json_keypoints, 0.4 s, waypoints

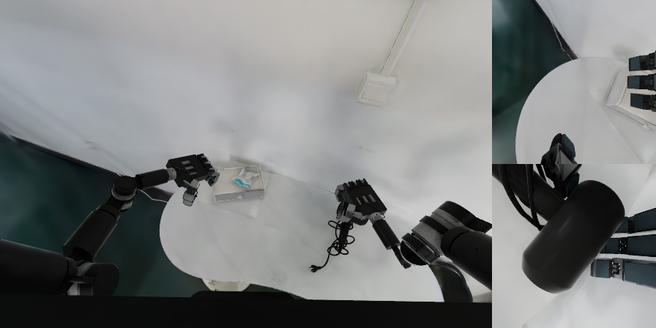R 552 -427 89, -2 -1 -100, -90 44 1, 34, tips -111 -49 141, -122 -126 124, -88 -134 128, -52 -136 121. L 559 209 187, -16 40 -90, 97 -13 -23, 114, tips -111 42 144, -161 173 125, -135 195 128, -108 214 120. Base. Camera 42 0 996, 64 0 -77, 1 -100 2
{"right": {"points": [554.3, -426.5, 209.2, 576.8, -439.1, 88.9, 527.9, -415.3, 89.6], "thumb": [-111.1, -49.0, 140.8], "index": [-121.6, -125.5, 124.0], "middle": [-88.1, -134.3, 128.2], "ring": [-52.1, -135.9, 120.7]}, "left": {"points": [577.9, 161.0, 294.7, 623.7, 200.7, 171.4, 494.4, 218.2, 201.8], "thumb": [-111.3, 41.6, 144.1], "index": [-160.5, 173.1, 125.2], "middle": [-134.9, 195.1, 128.1], "ring": [-108.3, 214.1, 120.4]}, "base": [0.0, 0.0, 0.000]}

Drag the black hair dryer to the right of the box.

{"right": {"points": [596.5, -315.7, 203.9, 618.4, -327.8, 83.7, 571.3, -304.9, 84.2], "thumb": [-111.2, -49.0, 140.8], "middle": [-88.3, -134.6, 128.5], "ring": [-52.0, -135.7, 120.4]}, "left": {"points": [577.6, 160.9, 294.8, 623.4, 200.7, 171.6, 494.4, 218.2, 201.8], "thumb": [-110.8, 42.2, 143.9], "index": [-160.4, 172.9, 125.0], "middle": [-134.9, 195.0, 128.1], "ring": [-108.2, 213.9, 120.4]}}
